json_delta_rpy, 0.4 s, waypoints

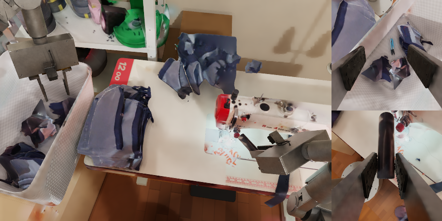R 407 -252 203, 30 39 -87, 62 -77 -14, 23. L 489 378 251, -33 -3 -95, -60 78 18, 58. Camera 66 -30 930, 52 8 -85, 15 -99 0

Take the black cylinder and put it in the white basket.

{"right": {"position": {"x": -3.0, "y": 79.3, "z": 53.6}, "rotation": {"roll": 0.7, "pitch": -2.3, "yaw": 17.2}, "grip": 0.00}, "left": {"position": {"x": 0.6, "y": 1.7, "z": -1.2}, "rotation": {"roll": 0.0, "pitch": -0.1, "yaw": 0.5}, "grip": 0.61}}
